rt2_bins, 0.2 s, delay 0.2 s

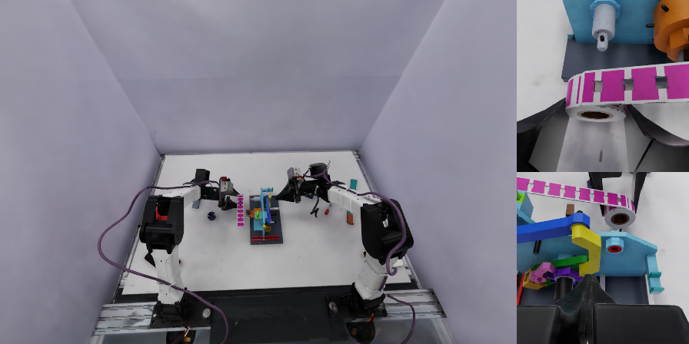R 379 -56 149, -1 98 -20, 100 1 -2, 0. L 420 117 68, 4 -95 -32, -100 -2 -7, 53. Camera -55 41 878, 62 -2 -79, -4 -100 0

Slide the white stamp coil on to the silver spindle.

0 128 128 128 128 128 128 255 128 128 128 129 129 128 146
